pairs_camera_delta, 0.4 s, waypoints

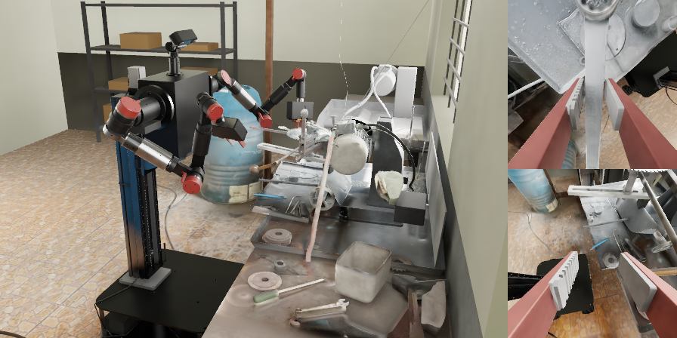R -63 -99 1834, 37 46 81, 85 18 -49, 41. L 235 -188 2446, -1 99 14, -82 7 -57, 22. Camera 853, 0 -94 -34

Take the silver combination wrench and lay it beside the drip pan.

R: grip=+1 | L: position x=+4 y=-14 z=-59 rotation rx=-4.1 ry=+23.7 rz=+1.6 grip=-22
